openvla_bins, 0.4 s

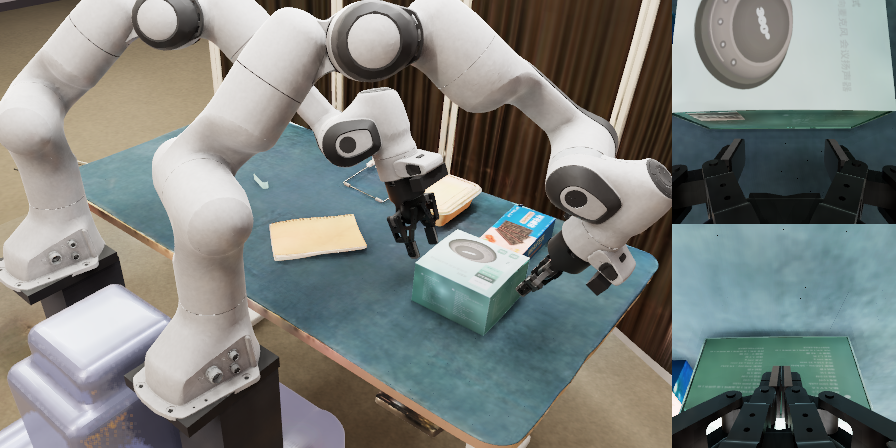R 354 116 1160, -39 56 73, -65 40 -65, 1. L 180 43 1291, 31 92 25, -65 40 -65, 60. Camera 807, 0 -85 -53

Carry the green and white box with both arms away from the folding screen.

127 134 134 128 128 128 0 130 135 132 128 128 128 180
